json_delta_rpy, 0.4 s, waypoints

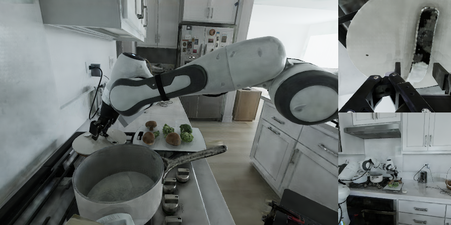R 803 323 85, 42 18 -89, -41 91 -1, 49. Camera 225 584 408, 61 -71 -35, -75 -66 5

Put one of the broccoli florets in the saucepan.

{"arm": {"position": {"x": -13.5, "y": -6.5, "z": 35.7}, "rotation": {"roll": -2.9, "pitch": 2.1, "yaw": 7.1}, "grip": 0.59}}
